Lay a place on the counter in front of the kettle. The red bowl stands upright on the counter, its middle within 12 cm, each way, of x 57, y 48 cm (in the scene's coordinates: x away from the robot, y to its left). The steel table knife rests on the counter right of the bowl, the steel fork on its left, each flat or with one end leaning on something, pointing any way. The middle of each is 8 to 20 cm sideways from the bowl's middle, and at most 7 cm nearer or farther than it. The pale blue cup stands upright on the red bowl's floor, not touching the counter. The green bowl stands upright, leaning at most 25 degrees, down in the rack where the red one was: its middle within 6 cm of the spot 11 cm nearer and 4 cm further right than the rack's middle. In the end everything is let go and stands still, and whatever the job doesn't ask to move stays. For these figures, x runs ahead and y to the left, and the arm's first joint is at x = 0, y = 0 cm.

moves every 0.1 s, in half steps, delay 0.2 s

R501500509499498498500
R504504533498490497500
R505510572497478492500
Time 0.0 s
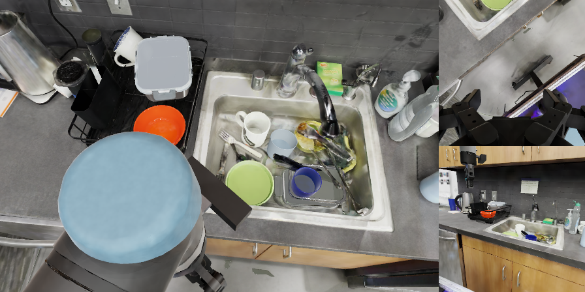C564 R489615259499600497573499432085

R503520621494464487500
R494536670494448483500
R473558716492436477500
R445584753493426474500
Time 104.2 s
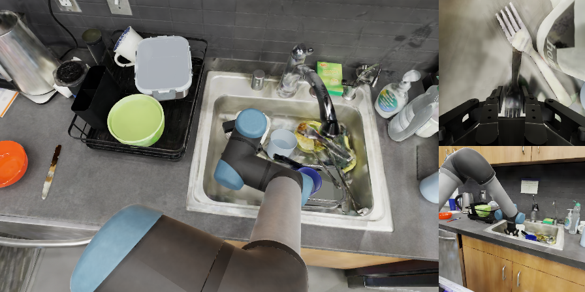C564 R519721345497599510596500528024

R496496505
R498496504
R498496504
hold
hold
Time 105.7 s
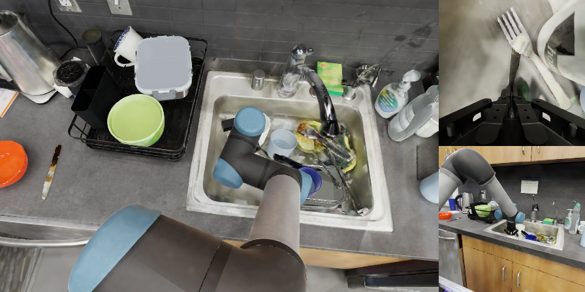C564 R519720346497599510596500529001

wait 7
R497500502500496500499
R496500505500494500499
R494500506500492500499
R494500509500490500499
R492500510500490500499
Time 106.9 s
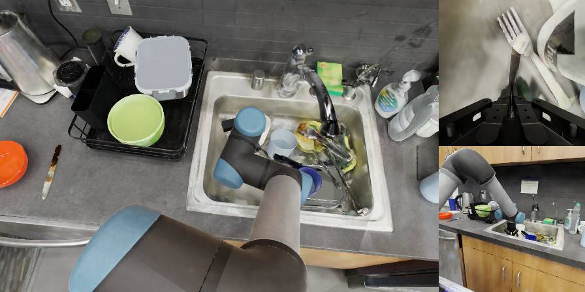C564 R519720345497599510595500530001

R492500510500490500499
R494500509500492500499
R494502509500492500499
R494502509500492500499
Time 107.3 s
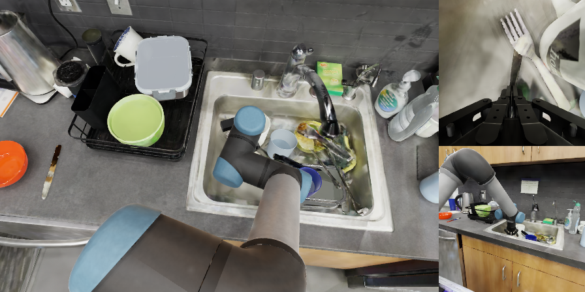C564 R518720346496599510594500534001

R493502511500492500499
R493502511500490500499
R493500511500490500499
R493500511500490500499
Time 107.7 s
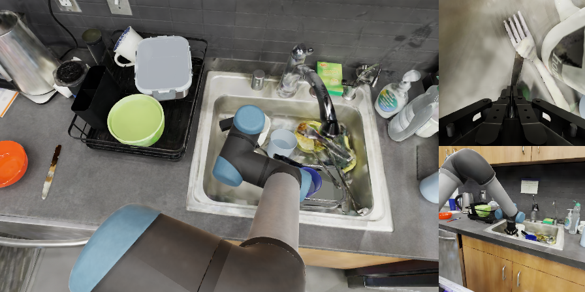C564 R518720347496599510593500537001

R493500511500490500499
R494502509500492500499
R495502508
R494502506
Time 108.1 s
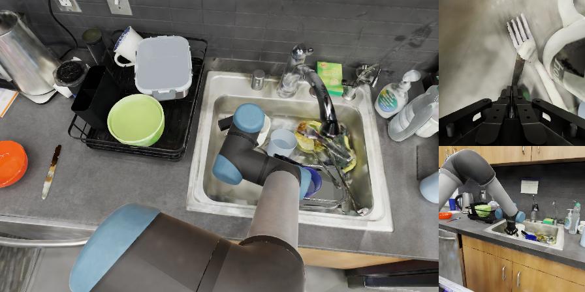C564 R517720348496599510592500540001

R496502505
R496502505
R498502504
hold
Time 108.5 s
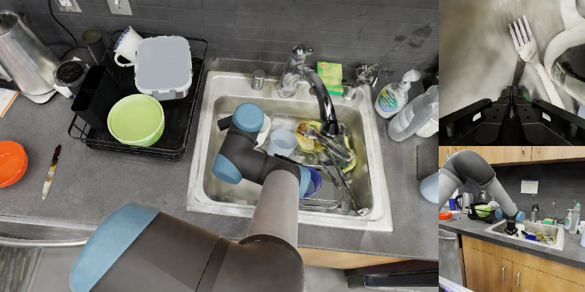C564 R517720348496599510591500541001

hold
hold
hold
hold
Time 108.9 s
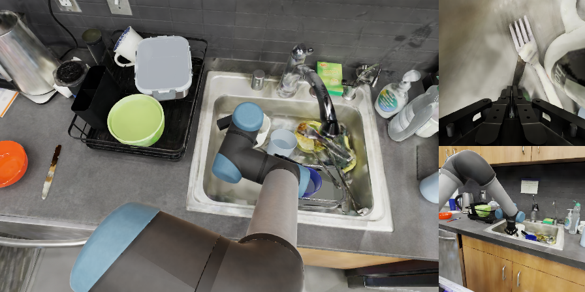C564 R517720349496599510591500542001

R499470491499498498521
R498440485499496498521
R510408479497494495521
R522384474495490492521
R532396480496490490511
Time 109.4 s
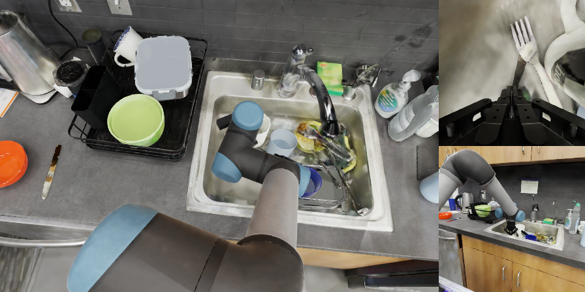C564 R517717348496600509590500543011

R542414488497492492500
R544436496498494494500
R548450501498494494500
R550458504498496494500
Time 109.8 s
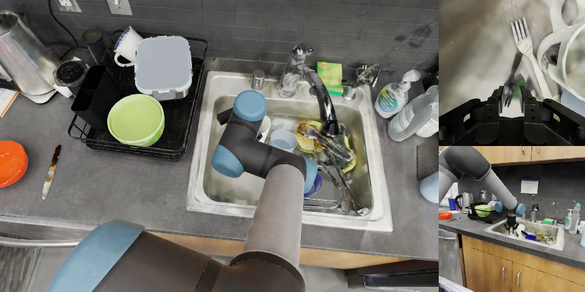C564 R520706346498600507589498546022

R551460506498496494500
R544466505
R545468507500496496500
R546472509
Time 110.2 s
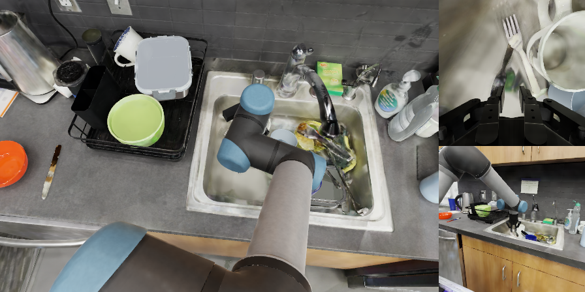C564 R525702346500600505587497548022

R549474509500496496500
R551476510
R550478508500496496500
R549482509
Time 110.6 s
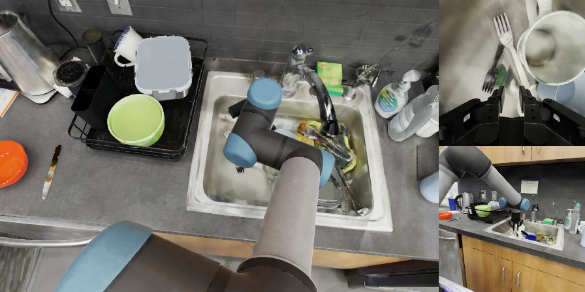C564 R530699348502600505586496550022

R546484509
R535488506498498497500
R534490505
R532492506
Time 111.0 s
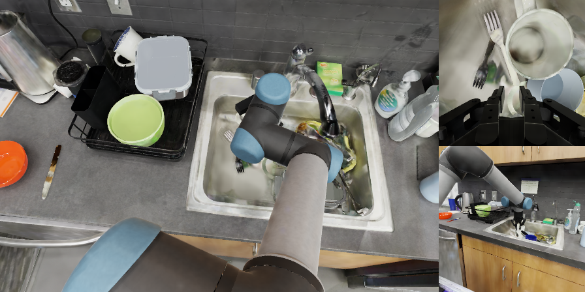C564 R535697349503600505586495551022

R532494506
R530494507501498497500
R529494505
R527494505
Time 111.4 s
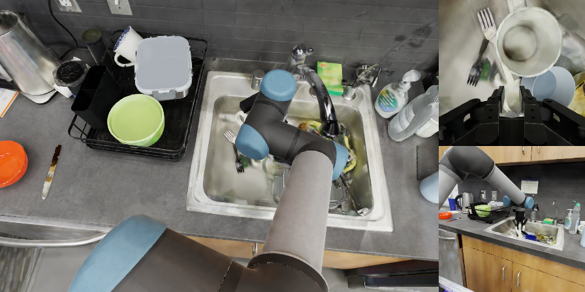C564 R538697350503600504585495552022

R527494505499500498500
R524496504
R523496502498500497500
R521496503
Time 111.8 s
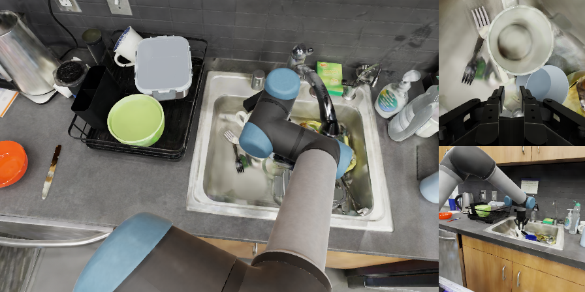C564 R540696351504600505585494553022

R520496502
R518496503
R517496501
R514496500
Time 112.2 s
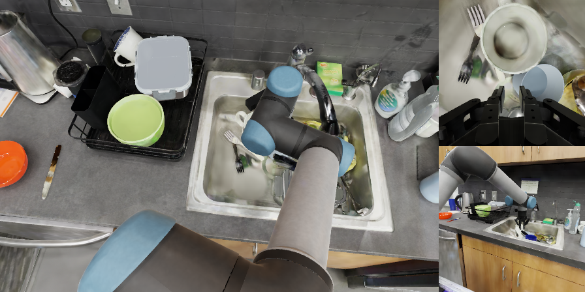C564 R542696351505600504585494553022

R514498500
R514498500
R514498500
R514498500
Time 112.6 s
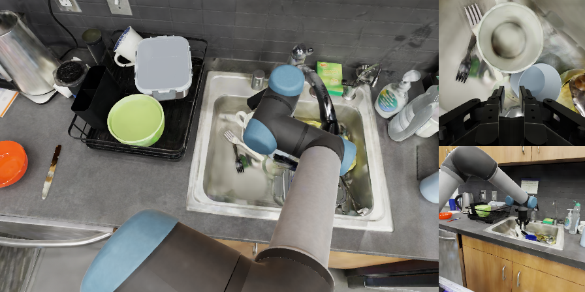C564 R543696352505600504584494553022

R514496500499498498500
R514496500
R514496500
R514496500
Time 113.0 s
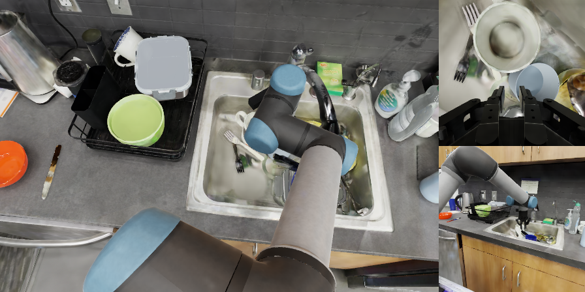C564 R544696352505600504584494554022

R514498500
R513498499
R511498498
R508498497
